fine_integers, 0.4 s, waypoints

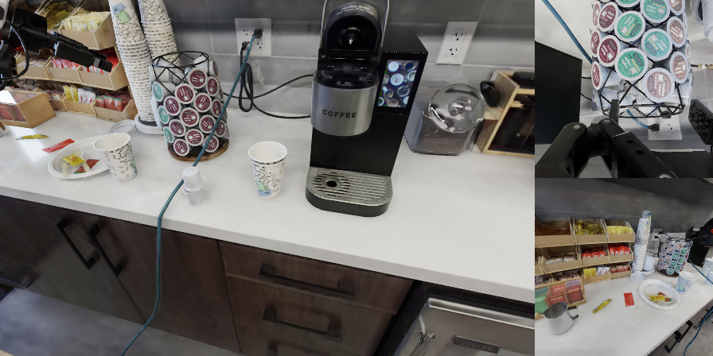R 590 -32 294, 65 -48 -58, 60 80 1, 67. Camera 67 -593 473, 75 26 -62, 30 -95 -3
59016,-3249,29419,7034,20990,-3497,6655

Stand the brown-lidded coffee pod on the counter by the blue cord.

65310,-3556,25701,8102,17861,-5681,6678
